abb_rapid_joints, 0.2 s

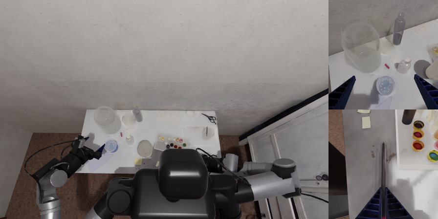R joints -45 -93 97 -135 140 -5 86, 160 -159 37, 13 67 -73, 98 -21 -1, 8. L joints 65 51 70 -129 125 53 136, 245 418 291, 75 -31 -58, -38 -93 0, 103. Camera 47 31 1208, 40 1 -92, 1 -100 0
T_ROB_R: MoveAbsJ [-44.7,-93.4,96.8,-135.4,140.2,-5.3,86.1], vmax, fine, tool0;
T_ROB_R: g_MoveTo 7.8;
T_ROB_L: MoveAbsJ [64.9,50.6,69.7,-129.5,125.1,52.9,135.6], vmax, fine, tool0;
T_ROB_L: g_MoveTo 103.3;

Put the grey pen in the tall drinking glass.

T_ROB_R: MoveAbsJ [-64.4,-94.3,101.0,-144.6,126.0,-21.8,83.2], vmax, fine, tool0;
T_ROB_R: g_MoveTo 0.0;
T_ROB_L: g_MoveTo 103.4;
